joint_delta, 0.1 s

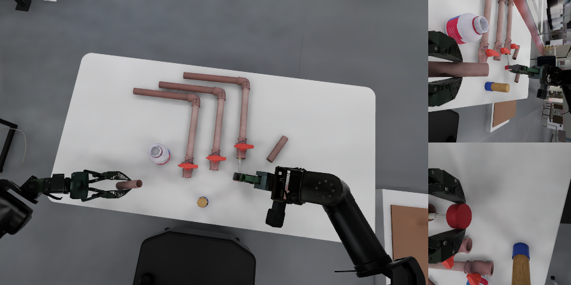R joints -54 -46 68 -75 56 -55 19, 437 -122 33, 7 59 -81, 1 81 59, 42. L joints -29 76 -66 -87 49 -29 -51, 359 239 113, 16 -89 -42, -98 -18 0, 25. Camera 358 -42 964, 20 3 -98, 14 -99 0

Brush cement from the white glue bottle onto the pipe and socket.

R527467490443535540474458 L500500500500500500500475
